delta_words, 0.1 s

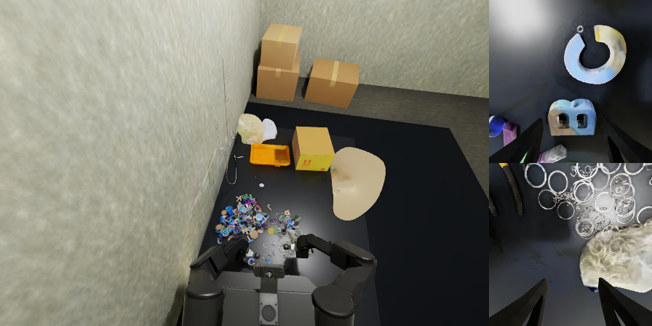R 344 1365 380, 8 100 -2, 6 1 100, 53. L -5 1451 385, 0 100 -1, -32 -1 -95, 59. Camera 1472, 0 79 62, 100 0 0

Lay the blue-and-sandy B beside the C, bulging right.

R right 0 open 1 L down 4 near 1 tipaway 0 open 1
